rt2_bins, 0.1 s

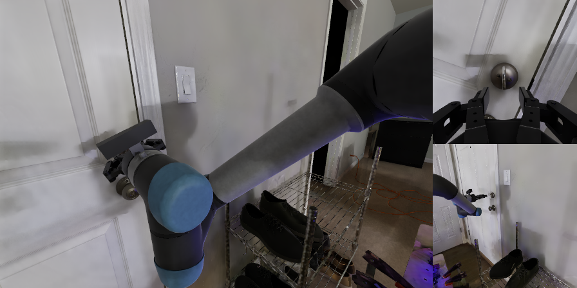R 612 507 346, 100 8 0, 8 -93 35, 41. Camera 154 553 466, 79 -55 -26, -58 -81 -4

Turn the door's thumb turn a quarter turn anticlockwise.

0 129 128 128 128 128 128 135
